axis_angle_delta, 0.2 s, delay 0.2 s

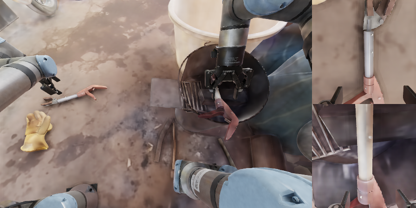R 277 -304 359, -62 -4 -78, -25 -94 25, 70. L 559 421 125, 6 -21 -98, 97 25 0, 88. Camera 77 0 752, 45 -12 -88, -15 -99 6

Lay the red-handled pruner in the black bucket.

right position: -0.4 0.0 10.5; rotation: 0.96 -0.23 0.17 0.1; gripper: 8.5
left rotation: 0.03 -1.00 0.00 0.1; gripper: 8.7
